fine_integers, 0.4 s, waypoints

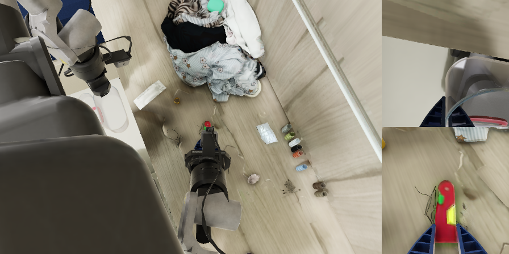R 272 114 11, 31 63 -71, 90 -44 0, 22. L 43 403 6, -7 -5 -100, 21 -98 4, 3. Camera 157 -24 909, 10 22 -97, 91 -41 0
27216,11361,1088,-22006,-13683,-9011,2222,4270,40287,574,30765,3285,-1150,252

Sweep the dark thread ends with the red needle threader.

25557,12381,1151,-21120,-14294,-8516,0,4146,37160,-1666,30718,3389,-1055,0
